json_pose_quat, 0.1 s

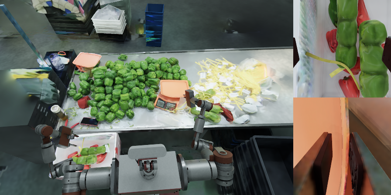R 711 -402 125, 73 14 -67, -65 -13 -75, 13. L 335 572 139, 1 -44 -90, -100 0 -1, 72. Camera -134 -2 1368, 57 -2 -82, -7 -100 -3
{"right": {"position": [0.711, -0.402, 0.125], "rotation": [0.315, -0.706, 0.578, -0.261], "gripper": 0.013}, "left": {"position": [0.335, 0.572, 0.139], "rotation": [0.157, 0.690, -0.688, 0.161], "gripper": 0.072}}

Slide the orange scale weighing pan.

{"right": {"position": [0.702, -0.395, 0.127], "rotation": [0.312, -0.698, 0.587, -0.265], "gripper": 0.000}, "left": {"gripper": 0.071}}
